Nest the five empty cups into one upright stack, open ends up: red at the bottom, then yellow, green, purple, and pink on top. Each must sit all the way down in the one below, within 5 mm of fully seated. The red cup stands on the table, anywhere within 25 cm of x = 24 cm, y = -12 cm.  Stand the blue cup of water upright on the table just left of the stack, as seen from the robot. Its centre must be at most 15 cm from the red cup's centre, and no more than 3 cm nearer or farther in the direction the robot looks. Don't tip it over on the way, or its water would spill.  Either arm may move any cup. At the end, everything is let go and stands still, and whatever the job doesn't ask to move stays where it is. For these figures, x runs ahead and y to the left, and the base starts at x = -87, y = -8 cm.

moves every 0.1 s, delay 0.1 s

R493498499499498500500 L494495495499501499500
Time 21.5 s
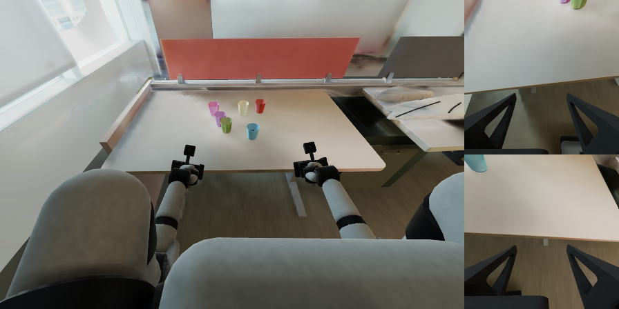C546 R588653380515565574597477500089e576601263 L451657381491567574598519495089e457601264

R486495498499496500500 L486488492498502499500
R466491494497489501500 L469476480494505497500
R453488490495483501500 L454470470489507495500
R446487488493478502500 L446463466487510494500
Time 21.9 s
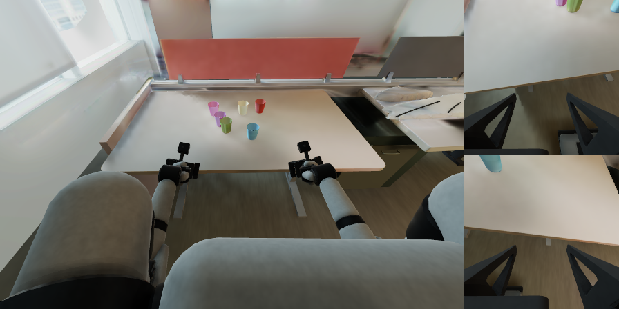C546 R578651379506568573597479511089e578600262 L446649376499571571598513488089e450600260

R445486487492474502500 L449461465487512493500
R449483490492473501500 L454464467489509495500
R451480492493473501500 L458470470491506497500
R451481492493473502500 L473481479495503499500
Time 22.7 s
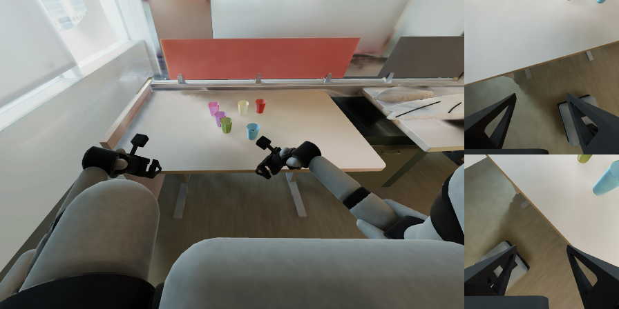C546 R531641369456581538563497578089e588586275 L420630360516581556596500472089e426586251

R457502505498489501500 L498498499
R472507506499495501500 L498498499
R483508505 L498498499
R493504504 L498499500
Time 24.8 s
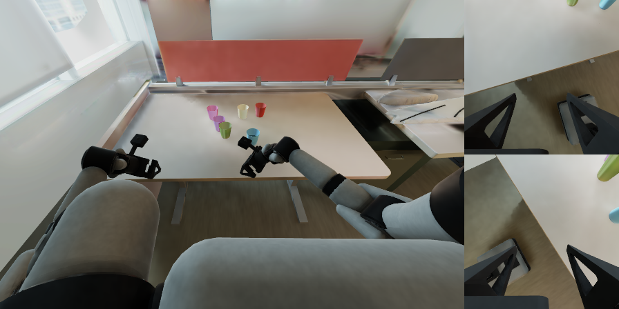C546 R513645372450582529551501586089e578585285 L417632359516582555596500473089e424588251

B519497500
B519497500
B519498500
B519498500
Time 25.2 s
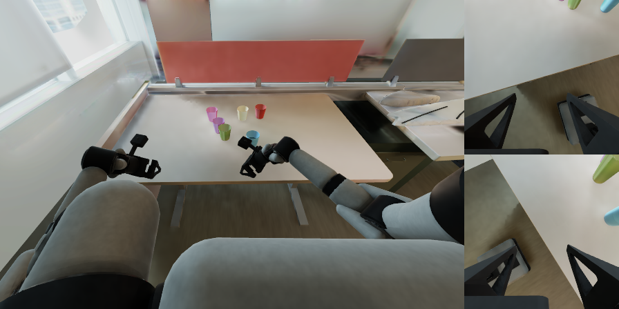C545 R515644377450582529551501586089e580584290 L418631365515582555596500473089e425587256

B519498500
B519497500
B519497500
B519497500
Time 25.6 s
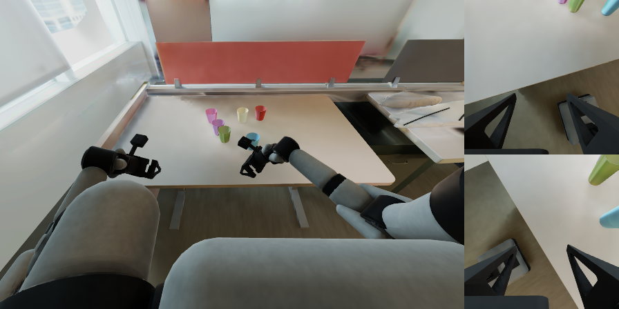C545 R510641376450582528550501587089e576581290 L414628362515582555597500474089e422584254

B519498500
B519498500
B520498500
B520497500
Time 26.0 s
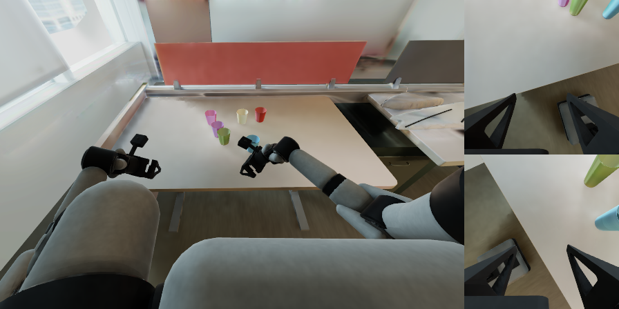C546 R513646374450582529551501586089e578586287 L417633361516582555596500473089e424588252

B520497500
B519497500
B519497500
B519498500
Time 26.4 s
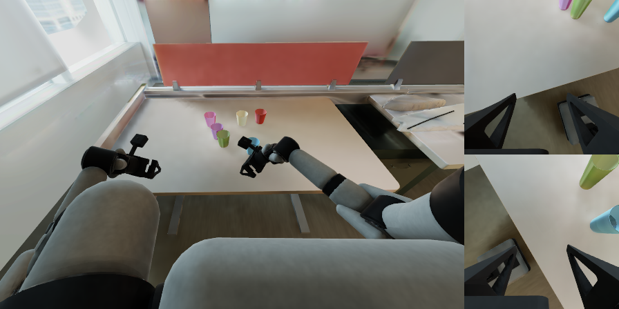C546 R513652375450582529551501586089e578592288 L416639363516582555596500473089e423595254

B519498500
B519498500
B519497500
B519497500
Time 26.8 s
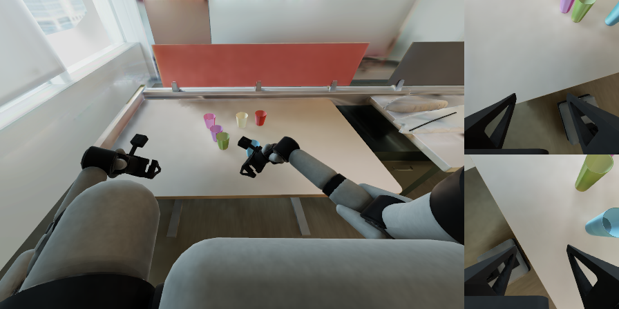C545 R513646376450582529550501586089e579586290 L417633363515582555596500473089e424589255

B519497500
B520498500
B520498500
B520498500
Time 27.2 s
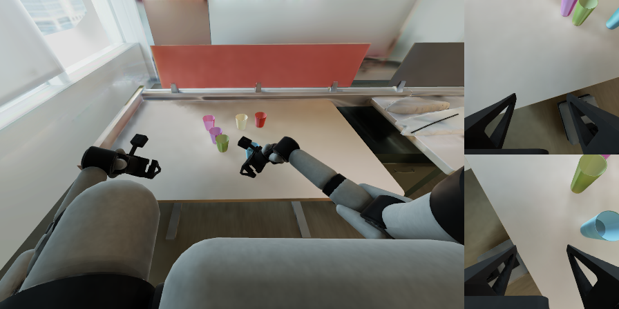C545 R514646376451582529552501586089e578586288 L418633365516582555596500472089e423588256

B519497500
B519497500
B519497500
B519498500
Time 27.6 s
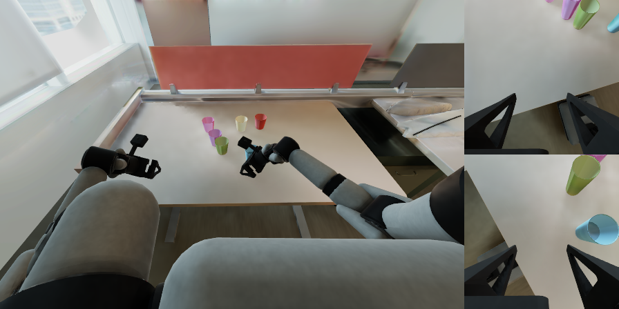C547 R514648374450582528550501587089e581588288 L419635361515582555597500474089e427591252

B519498500
B519498500
B519497500
B519497500
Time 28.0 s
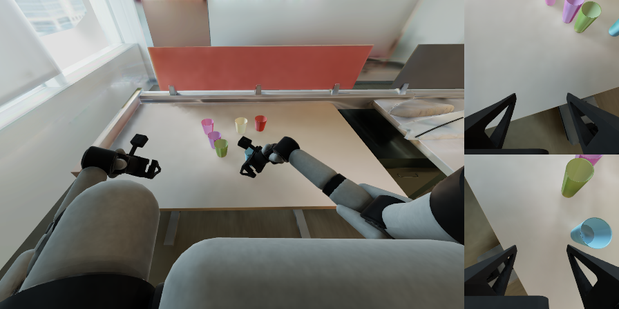C546 R514646373450582529551501586089e578586286 L417633361516582555596500473089e424588252

B519497500
B520497500
B520498500
B520498500
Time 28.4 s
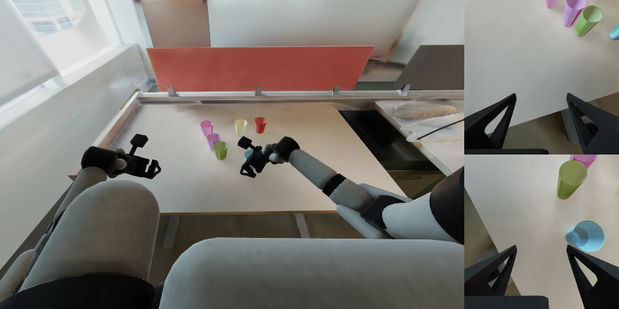C546 R519647375450582529551501586089e584587288 L423634363516582555596500473089e429590255

B519498500
B519497500
B519497500
B519497500
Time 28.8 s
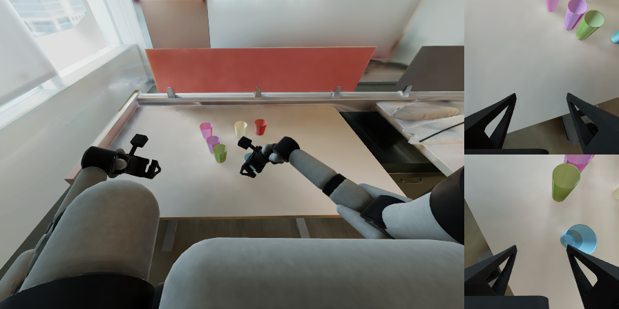C546 R514648375450582529551501586089e579588287 L418635362516582555596500473089e424591254

B519498500
B519498500
B519498500
B519497500
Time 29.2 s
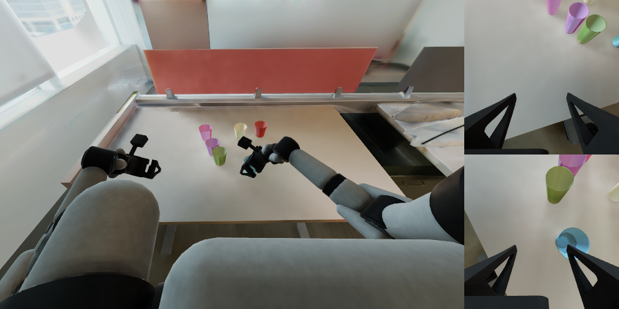C545 R514644375450582529551501586089e579583288 L418631363516582555596500473089e425586254

B519497500
B519497500
B519497500
B520498500
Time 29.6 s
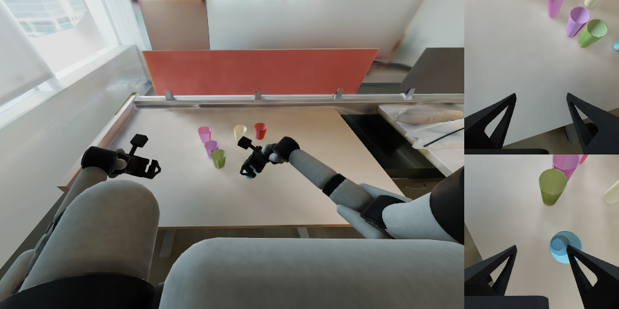C545 R514646376450582529551501586089e579586288 L418633364516582555596500472089e424588255

B520498500
B520498500
B519498500
B519497500
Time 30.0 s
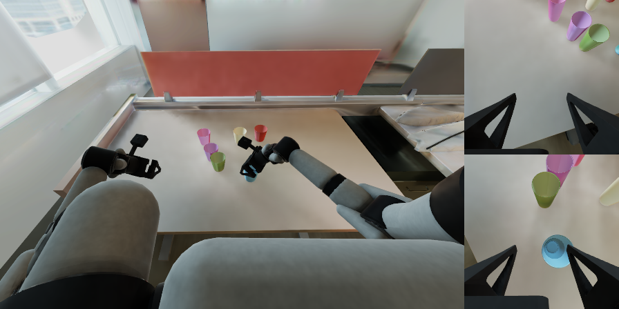C545 R514645374450582529552501586089e578584286 L418632363516582555596500472089e424587254

B519497500
B519497500
B519497500
B519498500
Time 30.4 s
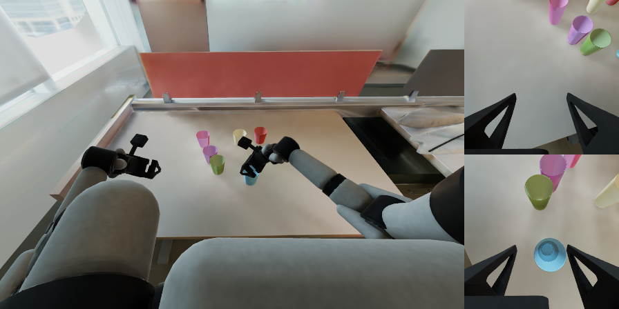C546 R510645370450582529551501586089e575585283 L414632358516582555596500473089e420587249

B519498500
B519498500
B520497500
B520497500
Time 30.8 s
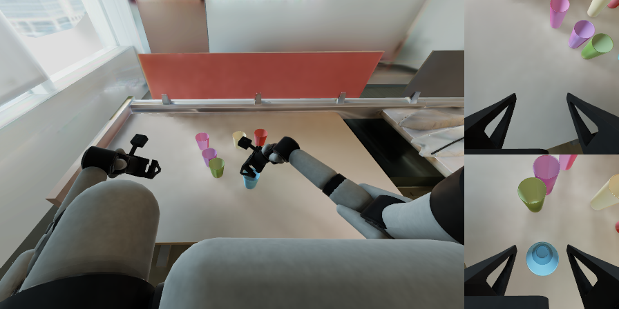C546 R514646371451582529552501586089e578586283 L418633360516582555596500472089e423589251

B520497500
B519497500
B519498500
B519498500
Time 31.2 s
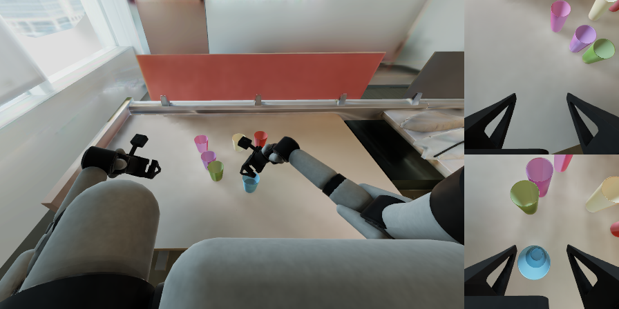C546 R515645372451582529552501585089e579585284 L419632361516582555596500472089e424587252

B519498500
B519498500
B519497500
B519497500
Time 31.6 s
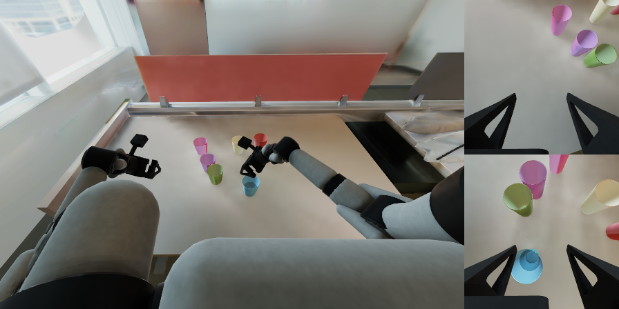C546 R514645373450582529550501586089e579585287 L418632361515582555596500473089e425588252

B519497500
B520497500
B520498500
B520498500
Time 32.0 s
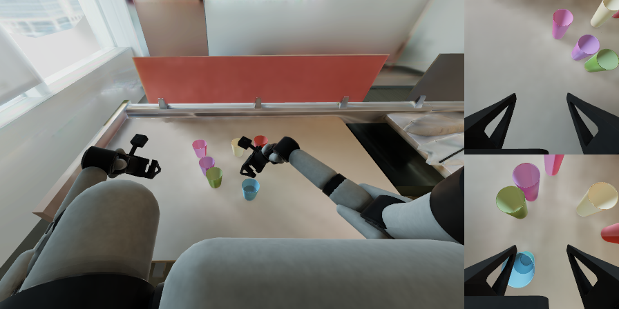C546 R514647373450582529551501586089e580587286 L418634360515582555596500473089e425590252

B519498500
B519497500
B519497500
B519497500
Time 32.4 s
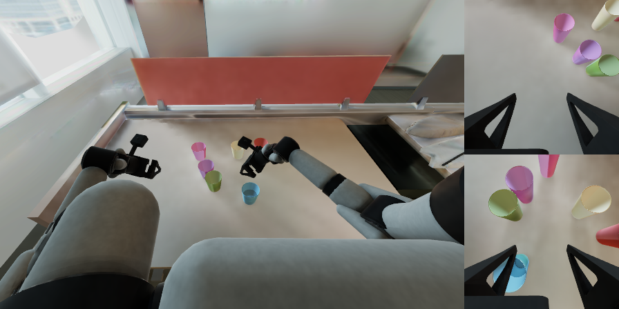C546 R510645378450582528550501586089e576585291 L414632365515582555596500474089e421588256

B519497500
B519498500
B519498500
B519498500
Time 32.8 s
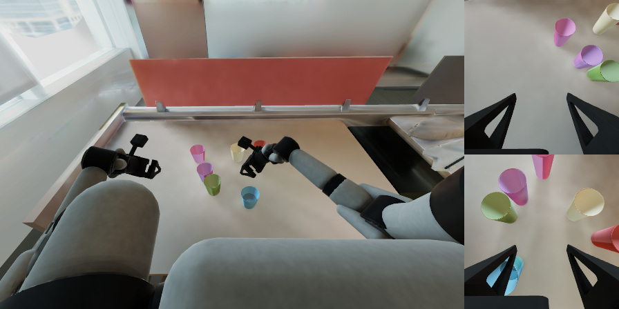C546 R511646370450582528549501587089e577586284 L415633356515582555597500475089e423589248

B519497500
B520497500
B520497500
B520498500
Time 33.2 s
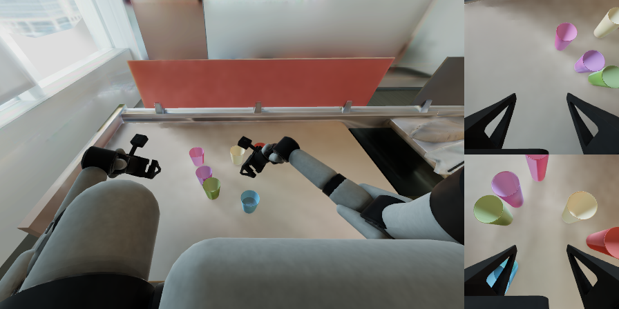C546 R514646374450582529551501586089e578586287 L417633362516582555596500473089e424589253

B519498500
B519498500
B519497500
B519497500
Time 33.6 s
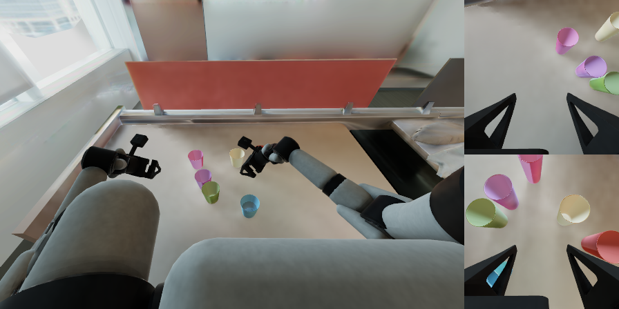C545 R517644375450582529551501586089e582584287 L421631363516582555596500472089e427587254

B519497500
B519497500
B519498500
B519498500
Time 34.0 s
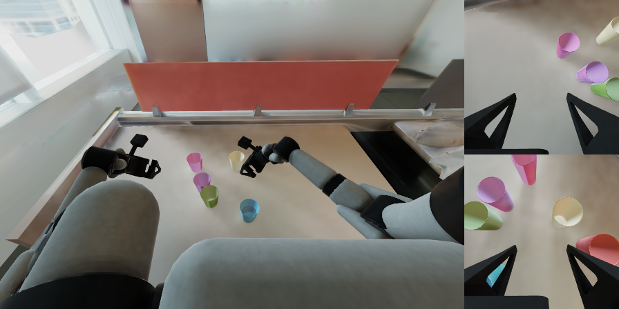C545 R513646374450582529551501586089e578586287 L417633362516582555596500473089e423589253

B519498500
B520497500
B520497500
B520497500
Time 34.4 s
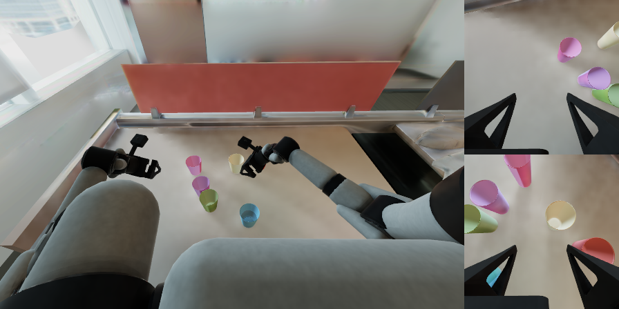C546 R514647375450582529552501586089e579587287 L418634363516582555596500472089e424590254

B519497500
B519498500
B519498500
B519498500
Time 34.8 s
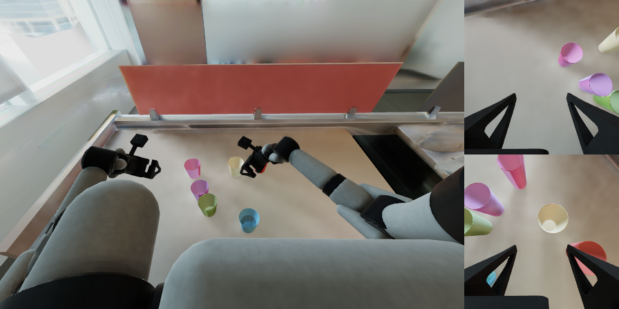C545 R516646375450582528550501587089e582586289 L420633361515582555597500474089e428588253

B519498500
B519497500
B519497500
B519497500
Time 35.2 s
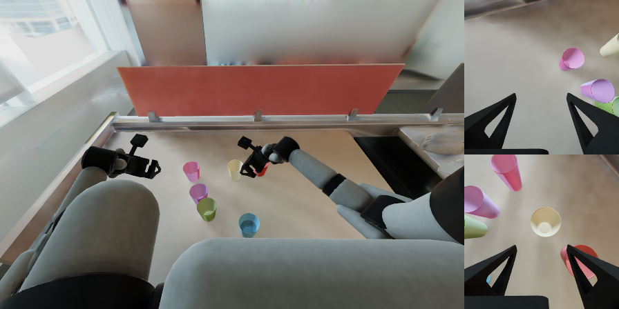C546 R515644373450582529551501586089e580584286 L419631360515582555596500473089e426586251

B519497500
B514498500
B510499500
B505499500
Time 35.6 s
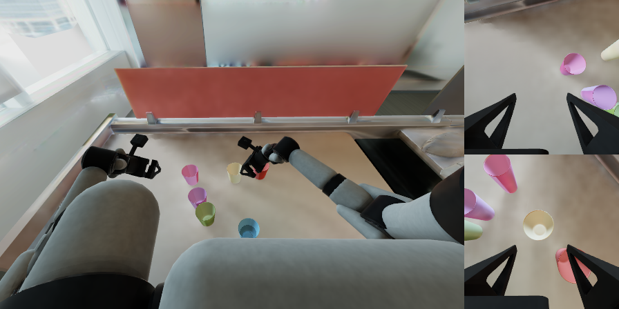C545 R512650379450582529551501586089e577590292 L416637366515582555596500473089e423592257

hold
hold
hold
R496506500
R492512500
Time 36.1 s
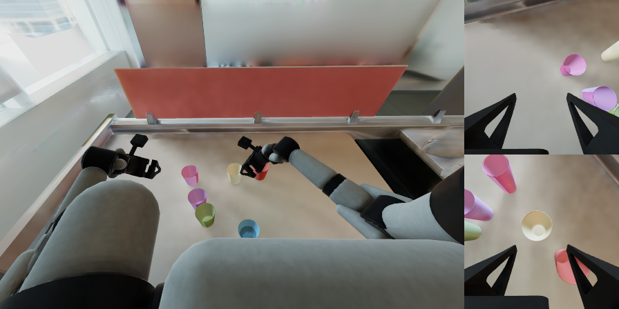C545 R512650379450582529550501586089e576590292 L416637366515582555596500473089e423592257

R484521501
R476527501
R474523504
R474516508
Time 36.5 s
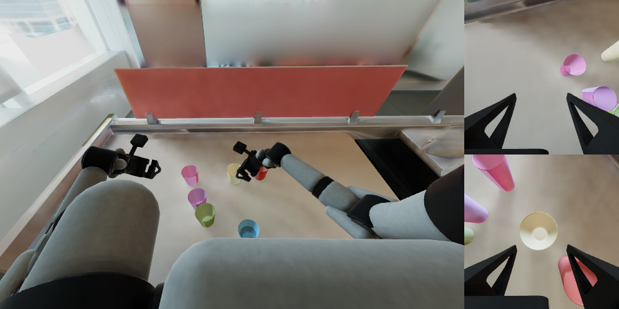C545 R506659379450582528550501586089e570591293 L416637366515582555596500473089e423592257

R479506511
R483499512
R491496512
R495498508
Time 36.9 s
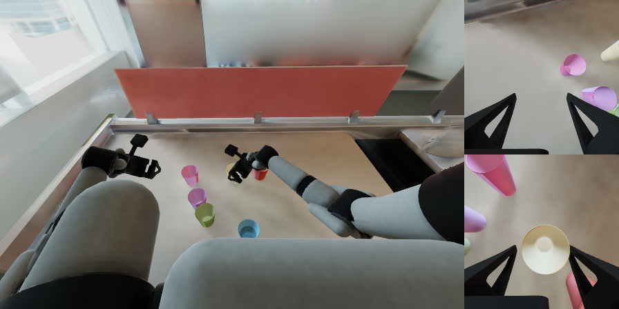C545 R498663381450582527550502587089e561591296 L416637366515582555596500473089e423592257

R498499505501501499472
R500498505501501499472
R501498504501501499485
R503499503501501499488
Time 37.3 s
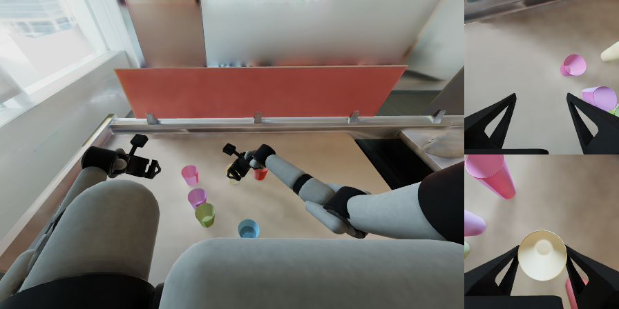C545 R497662382450582527549501587074e560590297 L416637366515582555596500473089e423592257

R504489503501501499488
R504478503501501499488
R511458505
R518445506
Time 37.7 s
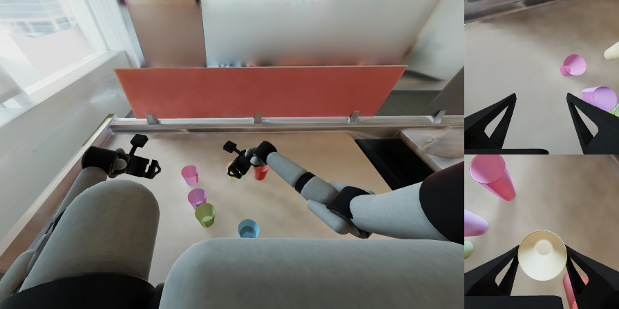C545 R498657382451582528550501586074e563589297 L416637366515582555596500473089e423592257

R532447509
R539457509
R536475507
R526486505
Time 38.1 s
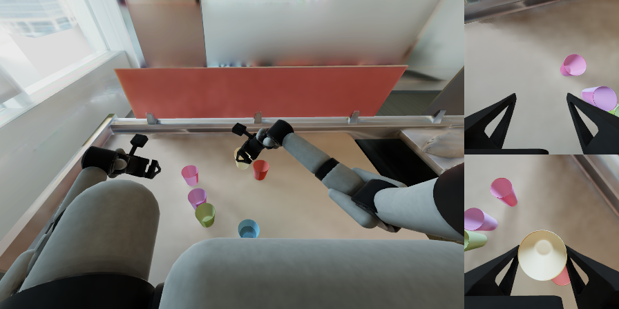C545 R506638385450582529550500587074e573585298 L416637366515582555596500473089e423592257

R511495501
R503497500
R500497501
R499496501
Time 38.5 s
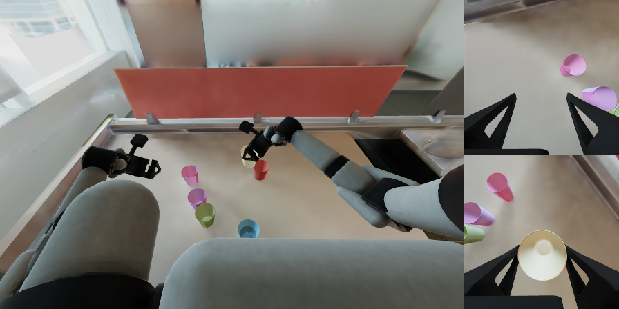C545 R513636386452583529551499586074e577583298 L416637366515582555596500473089e423592257

R500497501
R500497501
R500497501
R500498501
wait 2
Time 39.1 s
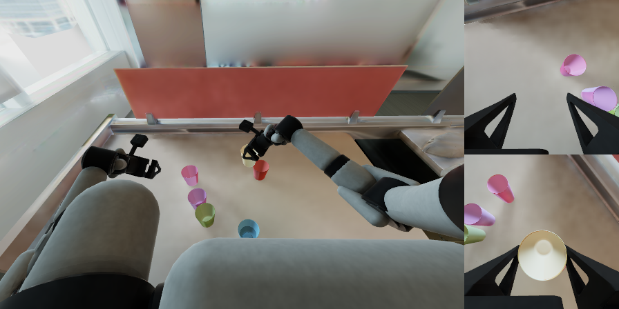C545 R513635386452583529551500586074e577583298 L416637366515582555596500473089e423592257

hold
R508499501499500501490
R516499502
R531504505498500500490
R540508506496500501490
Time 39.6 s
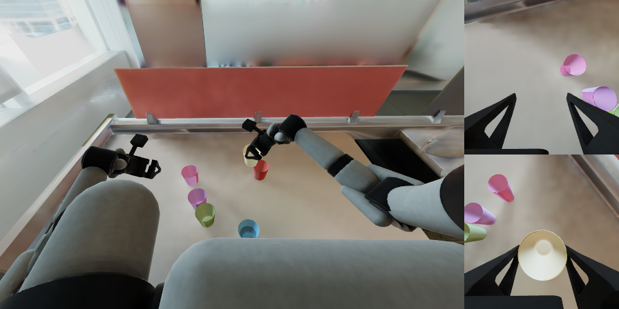C545 R517635386450582527550502586074e579582297 L416637366515582555596500473089e423592257

R533520505497501500490
R523532503498501499490
R507537498
R499536496
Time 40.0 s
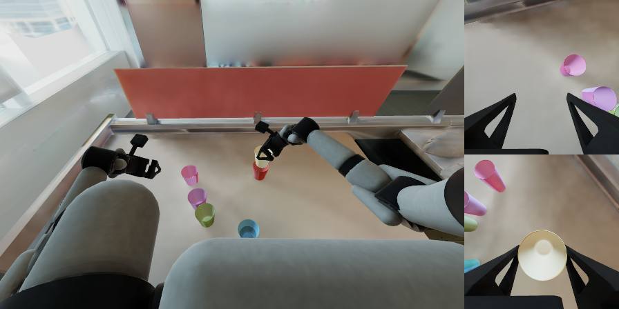C545 R529642389450583525551505586074e582581297 L416637366515582555596500473089e423592257

R497529498
R498525500
R500520501
R500518500
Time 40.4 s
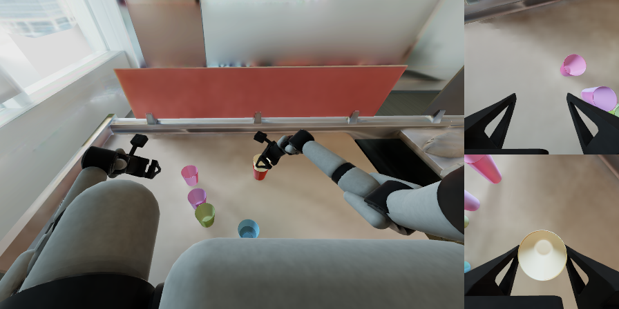C545 R528652388449583523550506586074e578584296 L416637366515582555596500473089e423592257

R500512500
R500508500
R500505501501500500516
R501505501501500500516
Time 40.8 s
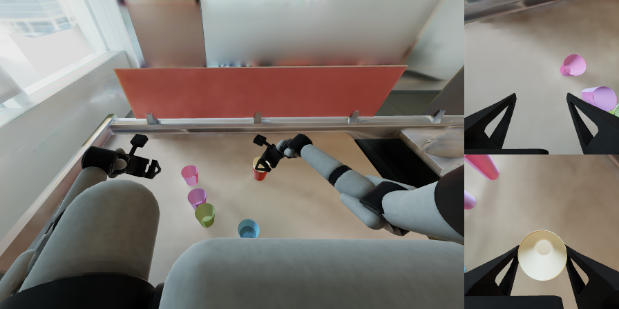C545 R528656388449583523550507586075e577585297 L416637366515582555596500473089e423592257

R502504500500500499513
R501504499
R501504499
R500504499
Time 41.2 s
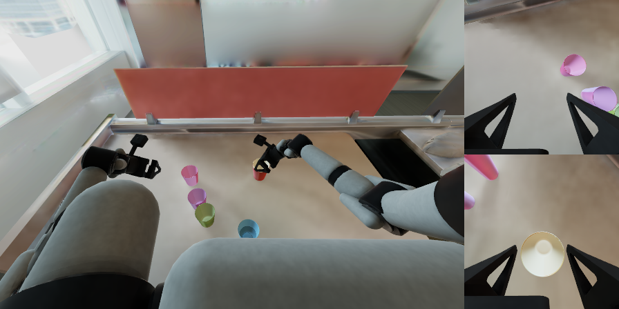C545 R528657388449583524550506586088e576585297 L416637366515582555596500473089e423592257

R501503499
hold
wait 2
R499492499
R498484498
